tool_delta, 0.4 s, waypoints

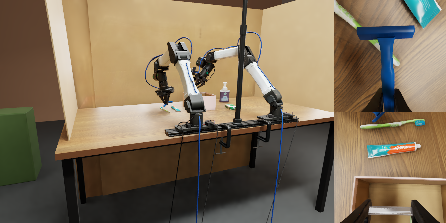R 186 180 1492, -59 80 -13, -25 -3 97, 42. L -6 268 1368, 16 99 0, 91 -15 -40, 11. Camera 337, 0 23 97, 100 0 0

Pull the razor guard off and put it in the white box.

R440524557498485503497 L509436494513498441489
